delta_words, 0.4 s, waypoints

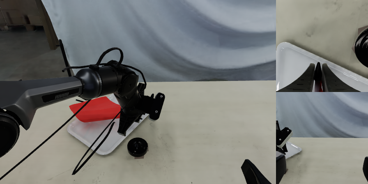R 216 263 161, -10 9 99, 99 6 10, 100. L -8 420 435, 15 91 38, -37 41 -83, 9. Camera 482, -1 59 81, 100 1 0

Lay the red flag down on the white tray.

R right 0 L right 2 down 23 near 1 cw 2 tipleft 1 close 9
